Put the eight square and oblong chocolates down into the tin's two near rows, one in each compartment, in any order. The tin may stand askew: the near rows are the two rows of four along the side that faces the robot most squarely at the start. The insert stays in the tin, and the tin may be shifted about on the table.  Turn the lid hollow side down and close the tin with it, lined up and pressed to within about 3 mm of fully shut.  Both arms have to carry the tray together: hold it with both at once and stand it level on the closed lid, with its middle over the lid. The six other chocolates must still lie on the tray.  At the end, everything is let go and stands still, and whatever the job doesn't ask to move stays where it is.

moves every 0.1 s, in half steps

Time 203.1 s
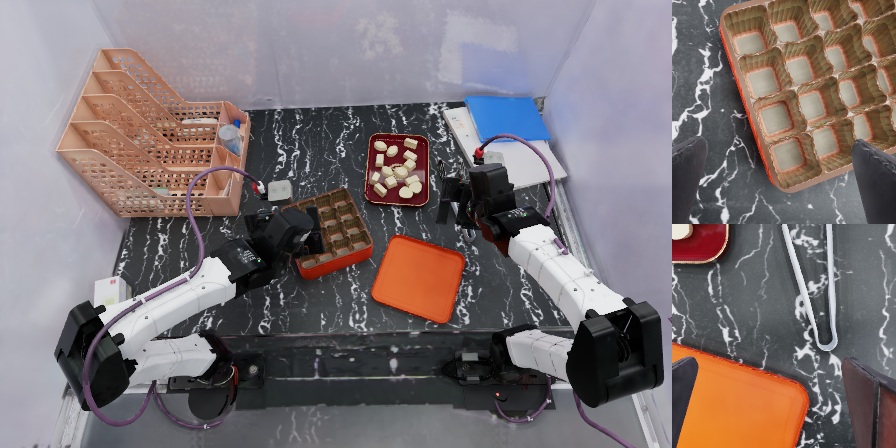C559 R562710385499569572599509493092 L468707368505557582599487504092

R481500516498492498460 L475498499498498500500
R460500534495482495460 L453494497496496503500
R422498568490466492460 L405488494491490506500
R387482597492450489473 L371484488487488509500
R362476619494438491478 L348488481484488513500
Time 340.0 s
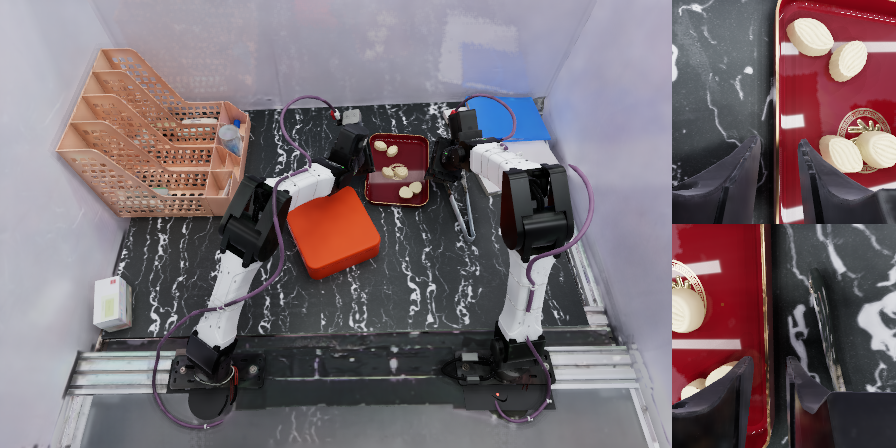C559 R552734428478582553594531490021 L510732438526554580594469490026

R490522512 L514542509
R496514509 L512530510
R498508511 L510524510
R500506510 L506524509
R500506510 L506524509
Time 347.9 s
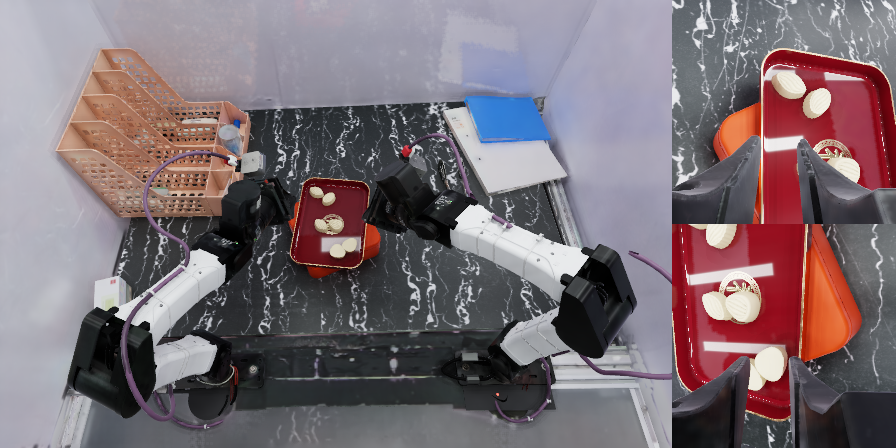C559 R510700378467570564588547494025 L464700390527536589592462487025

R524498497 L482502493
R518514499 L491514494
R516516499 L493518493
R514512499 L493516493
R514512499 L493518493
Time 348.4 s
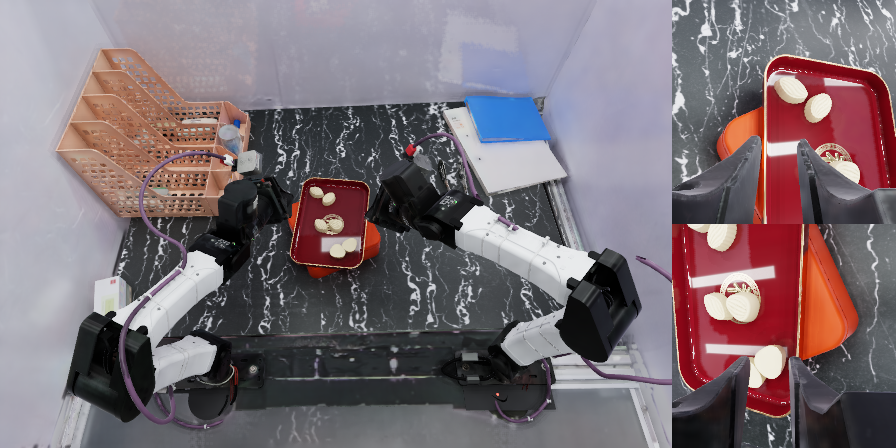C559 R512700378468570564588547493025 L463700390526535590592462488025

R512510500 L493514493
R508506498 L495510495
hold
hold
R498494498
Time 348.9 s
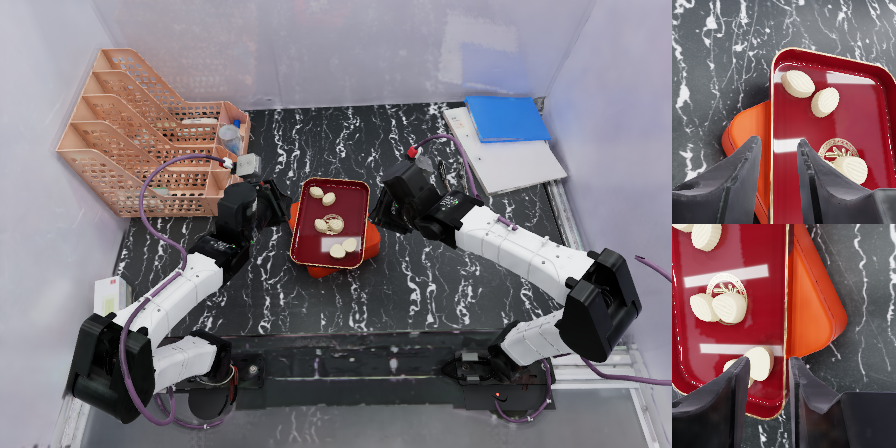C559 R513702378470571563589545492025 L462701389526536590592463489025

R498494498
R498494498
R498496498
hold
hold
hold
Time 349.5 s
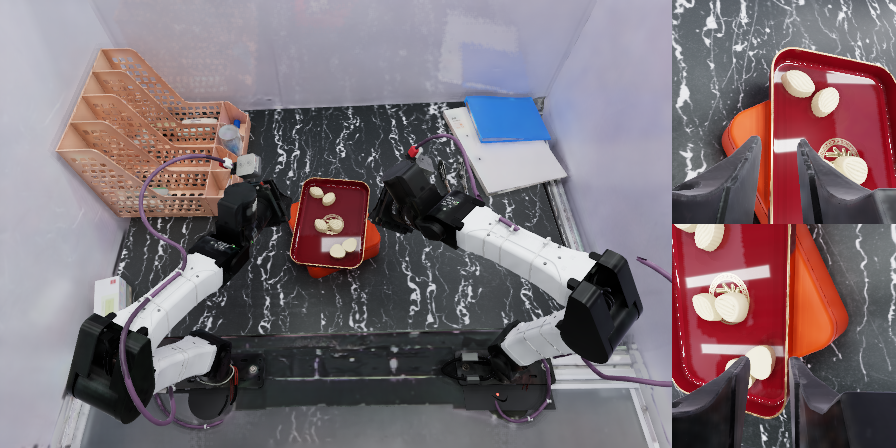C559 R513701378469571564589546492025 L462701389526536590592463489025

hold
hold
hold
hold
hold
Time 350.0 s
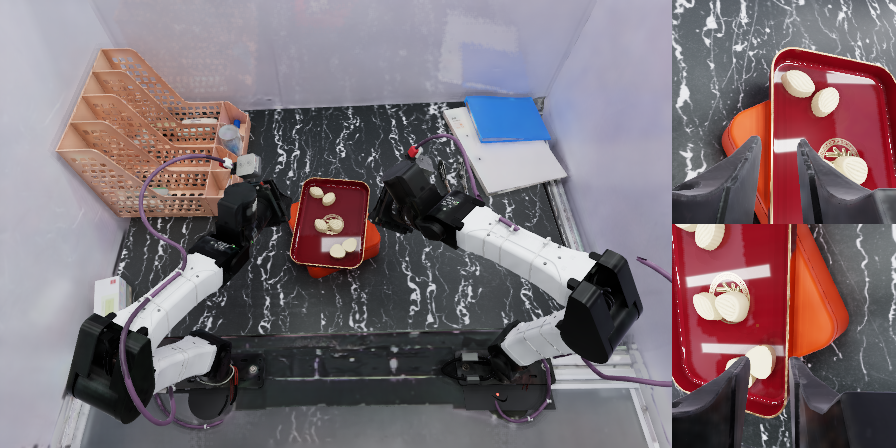C559 R513701377469571564589546492025 L462701389526536590592463489025

hold
hold
hold
hold
hold
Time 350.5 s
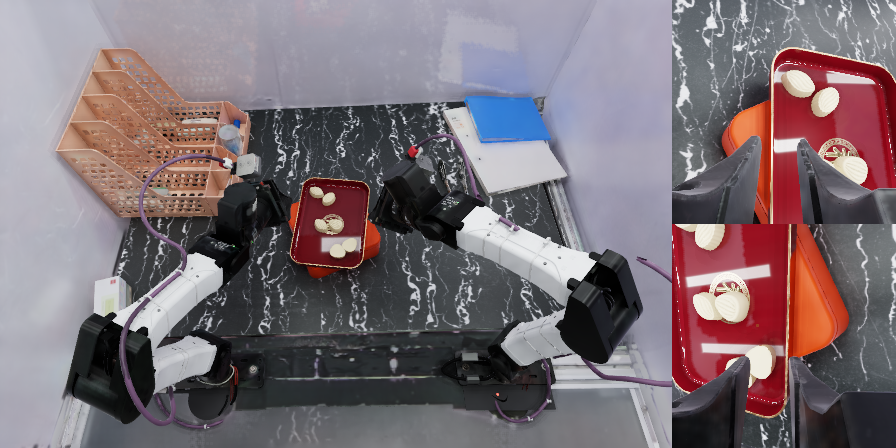C559 R513701377469571564589546492025 L462701389526536590592463489025

done
